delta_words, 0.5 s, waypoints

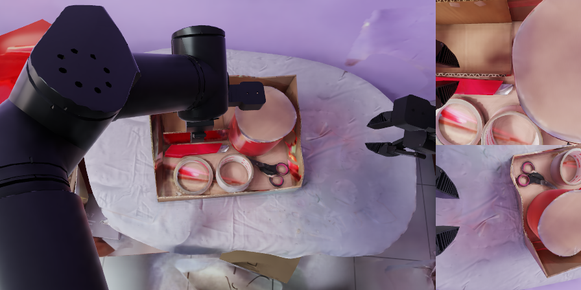R 396 682 281, -31 92 25, 16 -21 96, 35. L 24 783 314, 0 100 0, 11 0 -99, 17. Camera 850, 9 94 34, 100 -10 0

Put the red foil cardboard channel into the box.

R right 0 tipaway 0 close 1 L left 18 up 67 near 6 tipaway 0 close 1
